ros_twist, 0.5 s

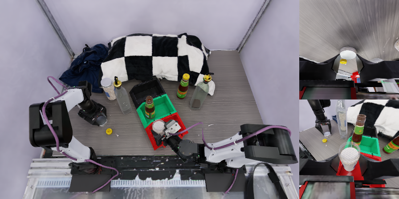R 154 -8 118, 78 62 -9, 63 -78 3, 59. L 236 300 21, -1 0 -100, 84 -54 -1, 56. Camera -114 15 854, 49 2 -87, -1 -100 -3

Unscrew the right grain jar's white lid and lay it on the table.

right_twist: {linear: {x: 0.000, y: -0.001, z: 0.000}, angular: {x: 0.01, y: 0.00, z: 0.00}}
right_gripper: {position: 0.043}
left_twist: {linear: {x: 0.000, y: 0.000, z: 0.000}, angular: {x: 0.00, y: 0.00, z: 0.00}}
left_gripper: {position: 0.040}
